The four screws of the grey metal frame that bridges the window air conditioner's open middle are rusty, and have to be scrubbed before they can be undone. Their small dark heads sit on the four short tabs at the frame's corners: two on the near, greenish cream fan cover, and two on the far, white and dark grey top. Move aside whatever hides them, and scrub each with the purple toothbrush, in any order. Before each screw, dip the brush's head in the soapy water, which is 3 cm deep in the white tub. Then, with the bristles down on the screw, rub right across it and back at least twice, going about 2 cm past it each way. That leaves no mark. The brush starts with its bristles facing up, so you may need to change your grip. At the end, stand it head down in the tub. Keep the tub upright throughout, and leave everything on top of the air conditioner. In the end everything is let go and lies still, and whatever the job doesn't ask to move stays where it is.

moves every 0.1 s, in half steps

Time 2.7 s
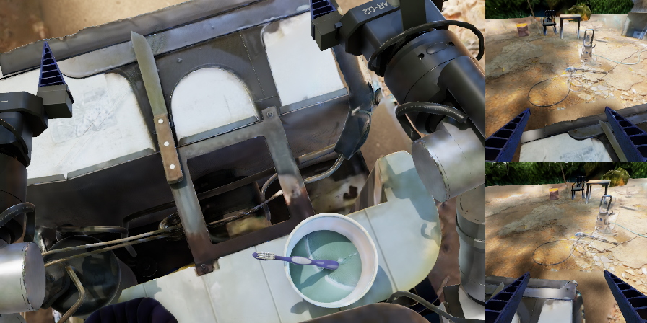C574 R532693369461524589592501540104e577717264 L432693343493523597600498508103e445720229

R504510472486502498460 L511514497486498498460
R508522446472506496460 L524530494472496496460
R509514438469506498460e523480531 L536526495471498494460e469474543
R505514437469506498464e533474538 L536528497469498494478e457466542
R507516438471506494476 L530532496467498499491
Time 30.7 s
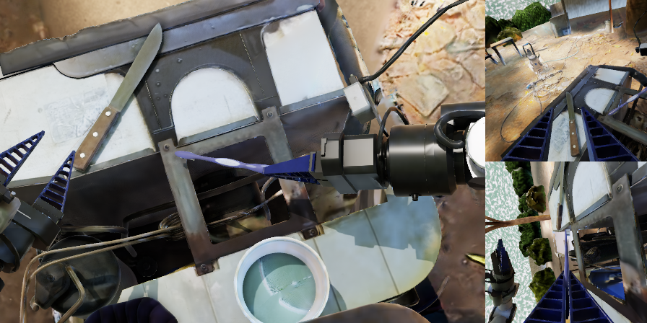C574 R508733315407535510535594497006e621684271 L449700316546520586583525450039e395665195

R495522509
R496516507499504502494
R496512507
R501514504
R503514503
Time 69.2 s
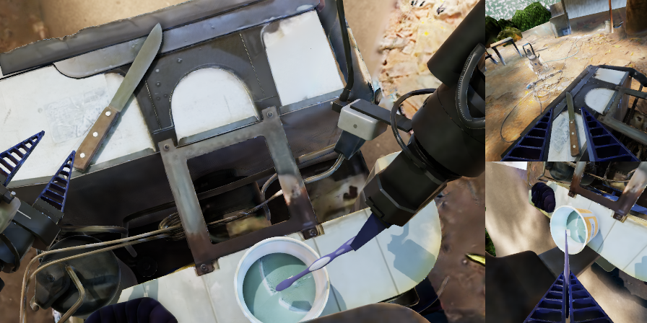C574 R534705287446572456555570546006e618662285 L449700316546520586583525450039e395665195

R508462554482510520494
R476496564488506513494
R461508558490502514494
R459516557491502512494
R459526553491500510494
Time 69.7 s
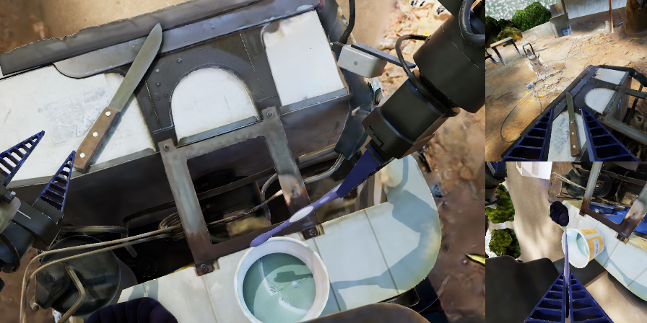C574 R527704302436559450546581537006e610669290 L449700316546520586583525450039e395665195

R457528551491500510494
R470546527491502510494
R480564505489502511494e481532501
R487574494486502513494e483536495
R493572488487502511494
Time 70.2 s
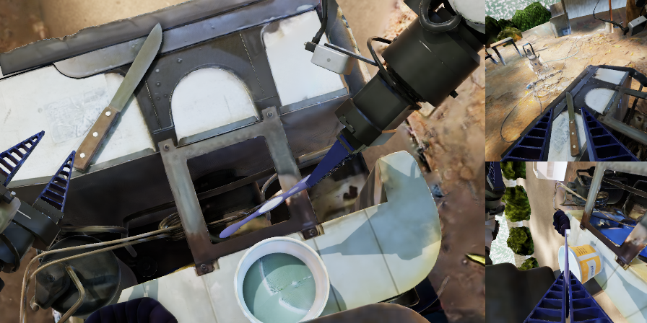C574 R521716306430548446537588530006e601677293 L449700316546520586583525450039e395665195

R497570481489502511494
R498566479491500512494
R498542485492500506494
R501536490
R500538492497500503494
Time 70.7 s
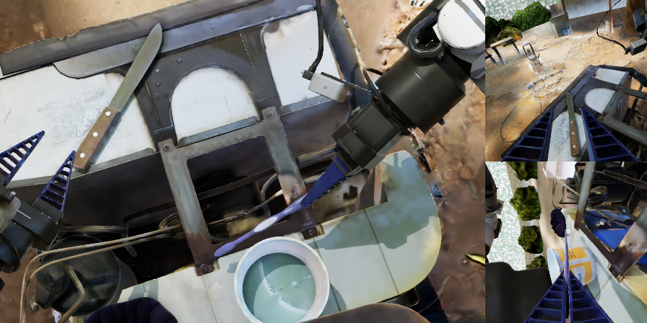C574 R520728302427539444530592524006e598686291 L449700316546520586583525450039e395665195

R501540490
R502532492496502501494e496504501
R502524494e496500501
R503522497500500500494
R499518498
